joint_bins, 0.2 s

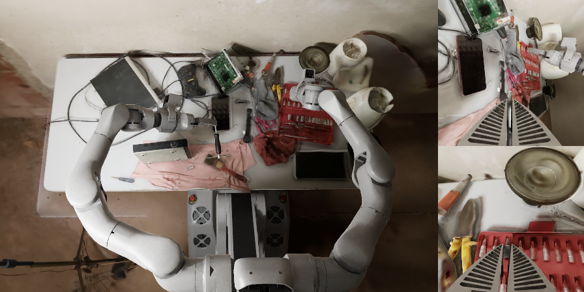R joints -5 -39 -73 -67 114 -43 -48, 709 -245 32, 46 -5 -89, -13 -99 -1, 10. L joints -8 66 93 -82 -126 60 -15, 519 121 154, 14 -80 -59, -9 -60 79, 5. Camera 96 97 1406, 26 0 -97, 0 -100 0

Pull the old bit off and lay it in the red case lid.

128 128 128 128 127 128 127 50 128 128 128 128 128 128 128 0
